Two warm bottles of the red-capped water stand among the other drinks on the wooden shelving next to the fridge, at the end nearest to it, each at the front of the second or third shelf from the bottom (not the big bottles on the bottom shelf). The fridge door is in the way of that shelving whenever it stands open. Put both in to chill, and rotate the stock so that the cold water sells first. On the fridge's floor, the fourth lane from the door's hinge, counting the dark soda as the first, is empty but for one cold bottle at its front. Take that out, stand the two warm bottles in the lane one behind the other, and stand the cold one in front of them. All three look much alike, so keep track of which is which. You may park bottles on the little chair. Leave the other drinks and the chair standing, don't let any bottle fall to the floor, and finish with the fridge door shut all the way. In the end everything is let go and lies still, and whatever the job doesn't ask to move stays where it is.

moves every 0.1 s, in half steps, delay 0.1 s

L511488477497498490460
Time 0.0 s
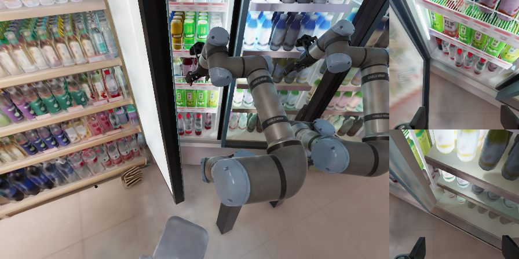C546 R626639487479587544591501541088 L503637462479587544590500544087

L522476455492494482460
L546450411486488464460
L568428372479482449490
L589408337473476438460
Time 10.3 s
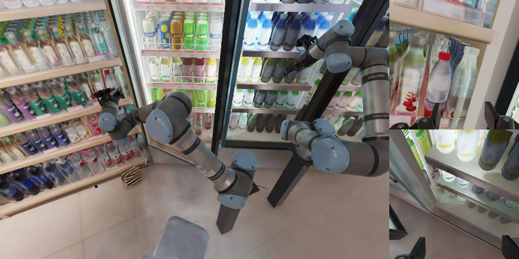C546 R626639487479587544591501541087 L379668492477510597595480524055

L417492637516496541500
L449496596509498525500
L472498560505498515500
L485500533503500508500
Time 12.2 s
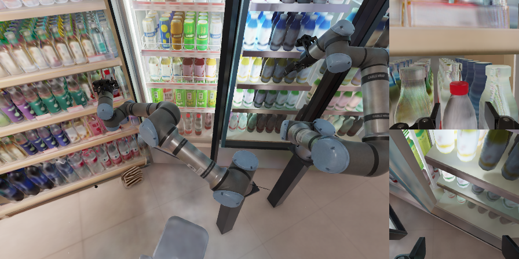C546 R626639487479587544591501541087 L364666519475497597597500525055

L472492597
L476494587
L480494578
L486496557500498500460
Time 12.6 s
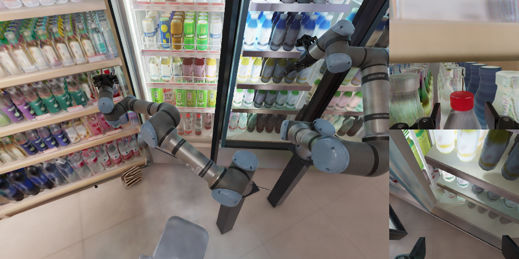C546 R626639487479587544591501541087 L360665532473497596596500527055

L491498539500498500460
L496498522500498500460
L497500512
L500500506500500500464
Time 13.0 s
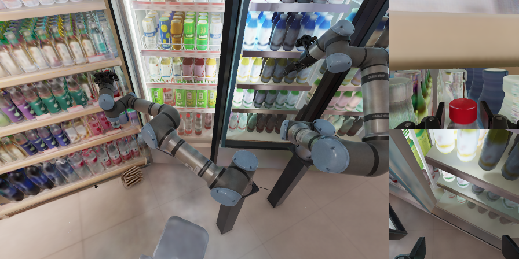C546 R626639487479587544591501541087 L359665537473497596596499527038

L499500504500500500479
L499500502500500500481
L500500500500500500481
L500500500500500500481
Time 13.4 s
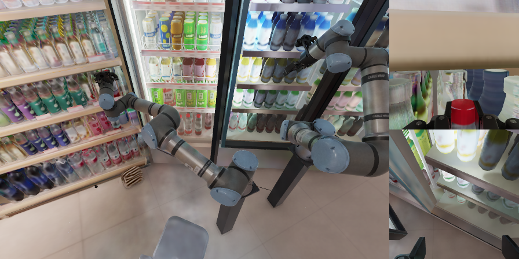C546 R626639487479587544591501541087 L358665538473497596596499527028

hold
L500488500
L500476500
L504460491506500502490
L506444481509500504490
L509432471515500506490
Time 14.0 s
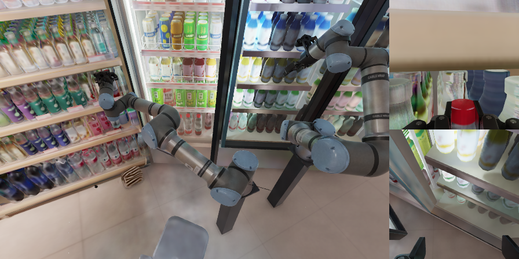C546 R626639487479587544591501541087 L358664538473497596596499527028

L510428463519500507490
L515442457515500506490
L519458454511500504490
L527470444507500503490
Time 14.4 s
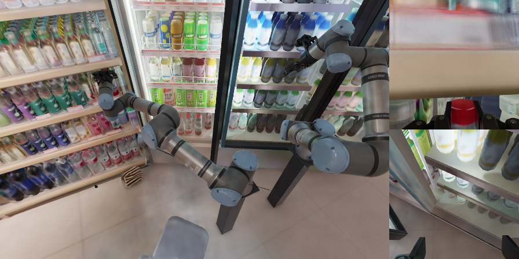C546 R626639487479587544591501541087 L360658535473490596596499527028

L532480435
L539484425
L543486418
L548486412
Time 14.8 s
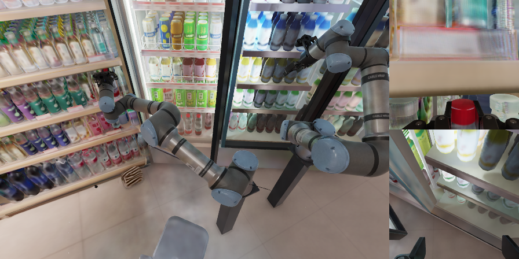C546 R626639487479587544591501541087 L363656528473488596596499527028

L550486406499500502490
L557488394494500500490
L564488383488500497490
L561490391486500497490
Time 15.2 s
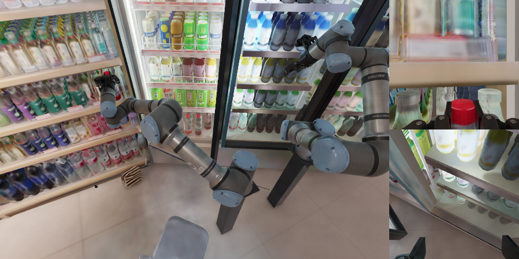C546 R626639487479587544591501541087 L369656517473489596596499527028

L557490400484500496490
L541490428488500497490
L529490454492500499490
L517490472
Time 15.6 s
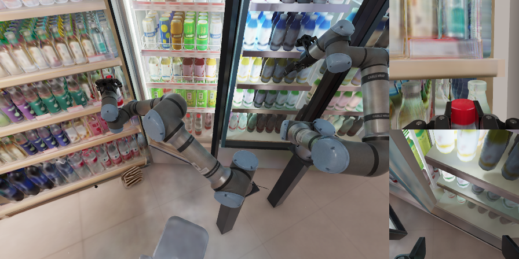C546 R626639487479587544591501541087 L375656506473495596596499527028

L510490485
L506490491
L503492493
L502492494
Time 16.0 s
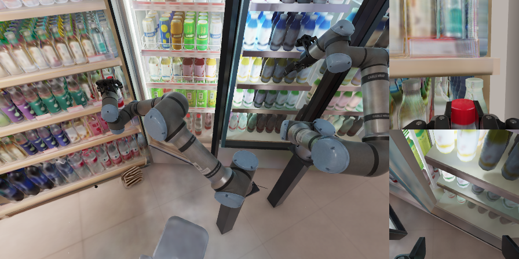C546 R626639487479587544591501541087 L377655504473497596596499527028

L501494496
L501496498
hold
hold
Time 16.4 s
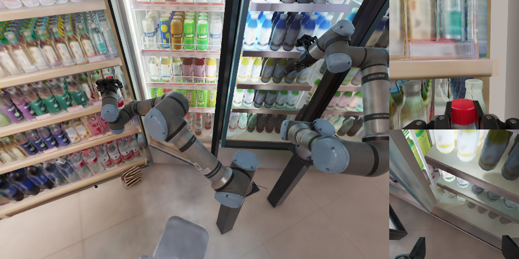C546 R626639487479587544591501541087 L377655503473497596596500527028

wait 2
L503516477500494500490
L507530451500486500490
L518558402500474500490
L528576360500462500490
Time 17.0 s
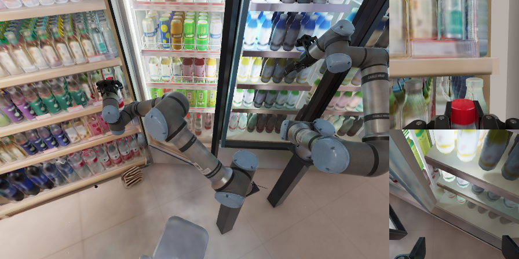C546 R626639487479587544591501541087 L377656500471497596596500529028

L540594324500454500490
L549606300500446500490
L559610287500442500490
L565612278500440500490
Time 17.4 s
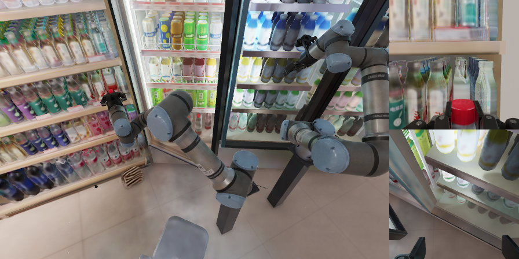C546 R626639487479587544591501541087 L381667481454497589589500546028

L571610274500438500490
L574608271500438500490
L578606271500438500490
L581604270500438500490
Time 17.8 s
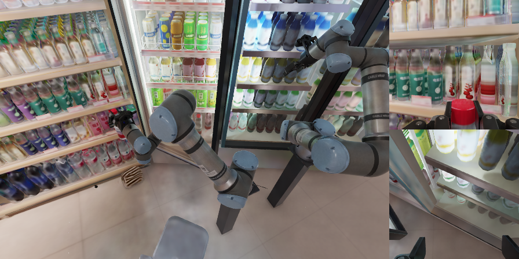C546 R626639487479587544591501541087 L389680455433497574574500567028

L585602269500438500490
L587604270500438500490
L591604271500438500490
L594602270498438499490
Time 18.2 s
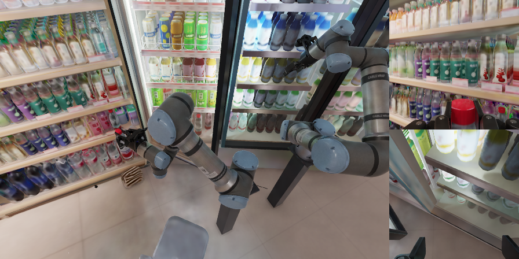C546 R626639487479587544591501541087 L399692427416496554554500584028

L595600271498440499490
L599600273498440499490
L603600274499442497490
L607600276501442498490
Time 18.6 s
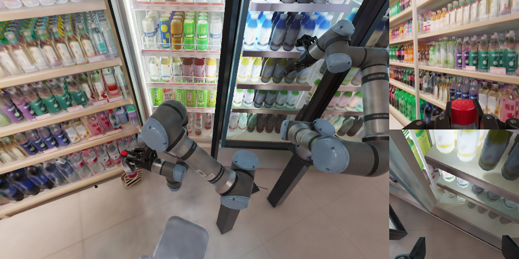C546 R626639487479587544591501541087 L408703403406496534534500594028

L610602279501444498490
L613606282501446498490
L619610289501450498490
L622616292500452500490
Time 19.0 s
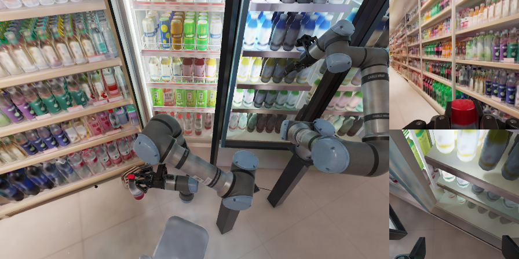C546 R626639487479587544591501541087 L422716373400496508508500600028

L626624303500456500490
L628632308500458500490
L629646321500464500490
L629658332501468498490
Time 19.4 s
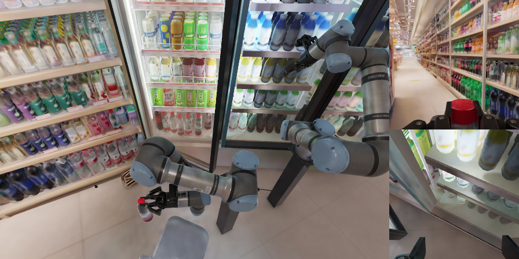C546 R626639487479587544591501541087 L435729351400496491491500600028

L625676349501472498490
L617690364501476498490
L599704387498480499490
L583714404498484499490
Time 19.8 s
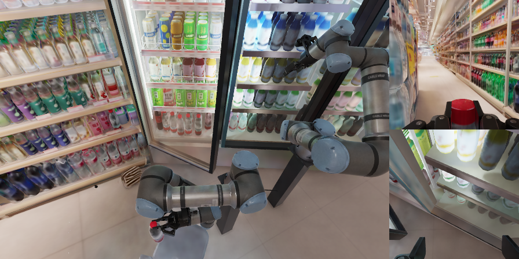C546 R626639487479587544591501541087 L451751329403496477477499597028

L562698432498490499490
L543680452499494497490
L528648472
L517622485
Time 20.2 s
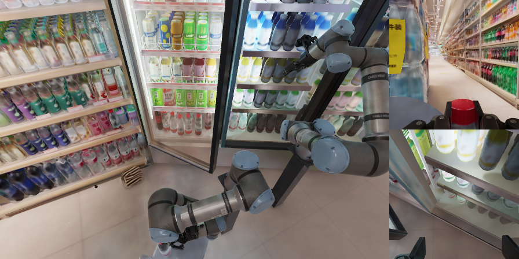C546 R626639487479587544591501541087 L458772320404496472472500596028

L509594493
L506574496
L505550498500500500531
L506532500500500500531
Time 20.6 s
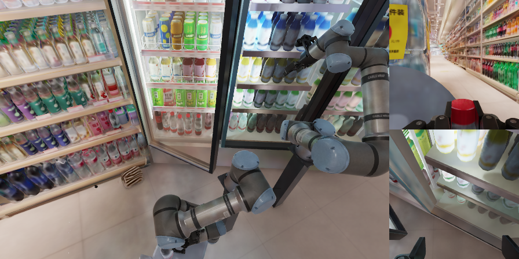C546 R626639487479587544591501541087 L460786318404496472472500596028

L506520502500500500531
L506512502501500498531
L504508501501500498528
L504506501501500498512
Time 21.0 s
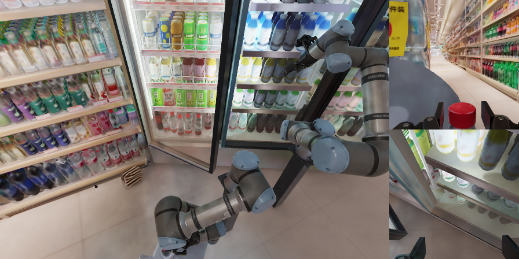C546 R626639487479587544591501541087 L460789318404496472472500596054

L502506501
L502506501
L502506501
L502504501
hold
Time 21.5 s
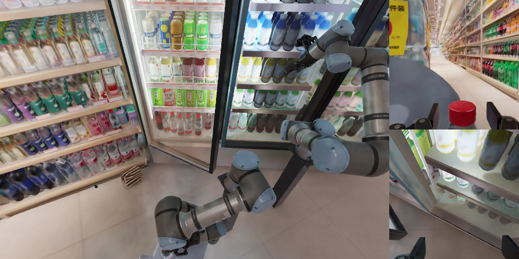C546 R626639487479587544591501541087 L461790318404496472472500596060

hold
hold
hold
R479508494500490500460 L507472503
R460516488498478499460 L516444504
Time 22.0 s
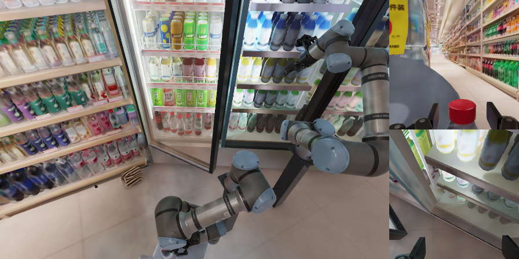C546 R626639487479587544591501542087 L461790318404497472472500596060

R424532474498460499460 L515396512501500503500
R394546462497446501490 L512358518503502503500
R368556452499434502460 L480326539510506506500
R352564445501426503460 L450306560516512509500
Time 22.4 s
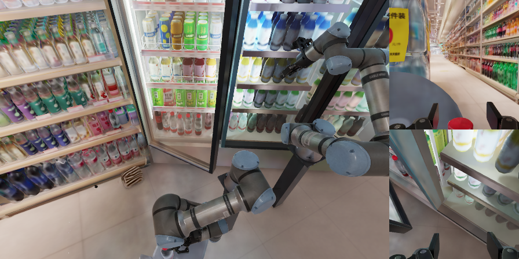C546 R619642485473588540584501554053 L462780320404497472472499596060

R340570447507424505460 L414310593520518508500
R333572449512422509460 L388322619523524507500
R333574455518424514466 L369346646522532504500
R334576462521426517480 L358368667519536501500
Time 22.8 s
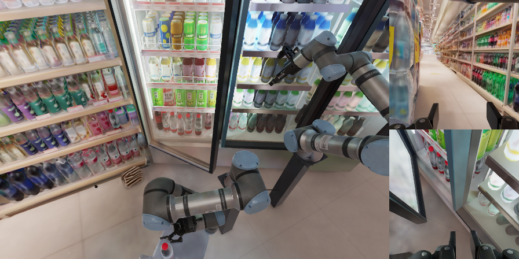C546 R603649480462587533567501575020 L455761327403496477477493597060

R340574471527428524492 L355392686514540497500
R345574477529432529493 L354408698510544496500
R356570484532434532500 L359424709507546494500
R365568487533436535500 L360436716502548494500
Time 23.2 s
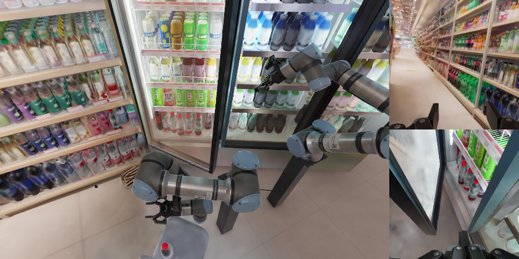C546 R583658476446580526541497591000 L438746348400497492492485599060

R376566492536438538500 L364446723498550495500
R384564495536440540500 L367452727495552496500
R396562497537442543500 L371458733493554497500
R406560499536446545500 L374460734491554496500
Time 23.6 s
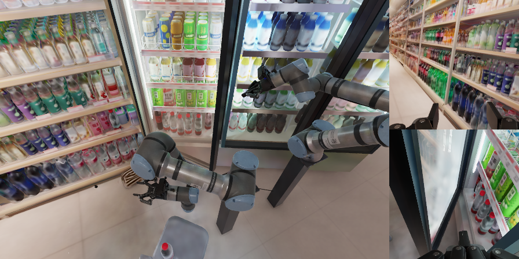C546 R565667475426565519513487598000 L419738377401500515515485598060

R418558502534448544500 L378464736488556497500
R426556503532452545500 L380468736486556497500
R428558502525456540500 L383470740486558499500
R428560502518462537500 L385472740484558498500
